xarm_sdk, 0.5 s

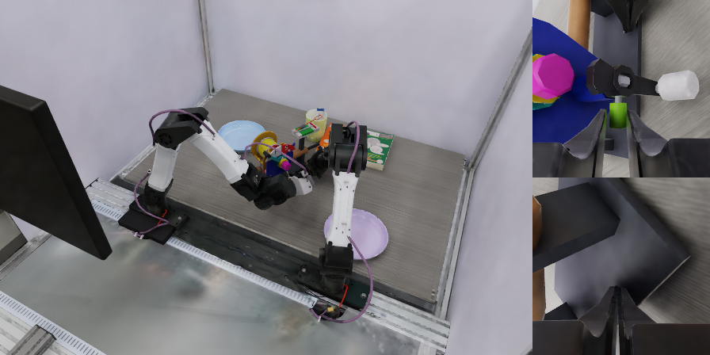R 393 -33 21, 24 72 -66, -6 -66 -75, 0. L 238 -38 99, 94 -9 -33, -31 -59 -75, 11. Camera -623 -412 1006, 65 33 -69, 45 -89 0
right.set_servo_cartesian([392.9, -33.3, 21.2, -131.3, -6.8, -12.8])
right.set_gripper_position(0)
left.set_servo_cartesian([237.5, -37.8, 98.6, -113.6, -35.3, -81.1])
left.set_gripper_position(109)

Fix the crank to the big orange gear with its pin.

right.set_servo_cartesian([381.5, -44.5, -4.0, -136.0, -4.7, -13.3])
left.set_servo_cartesian([245.0, -43.0, 100.6, -113.9, -36.7, -80.9])
left.set_gripper_position(0)
